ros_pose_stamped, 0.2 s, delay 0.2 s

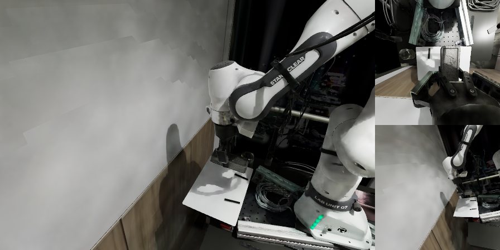R 325 27 196, -16 -1 -99, -2 100 0, 51. Camera 192 615 717, 38 -75 -54, -89 -45 0
pose: {position: {x: 0.3246, y: 0.0272, z: 0.1959}, orientation: {x: 0.010, y: -0.997, z: 0.002, w: 0.081}}
gripper: {position: 0.0507}

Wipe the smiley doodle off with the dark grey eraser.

pose: {position: {x: 0.3228, y: 0.0292, z: 0.1371}, orientation: {x: 0.006, y: -0.995, z: -0.001, w: 0.100}}
gripper: {position: 0.0111}
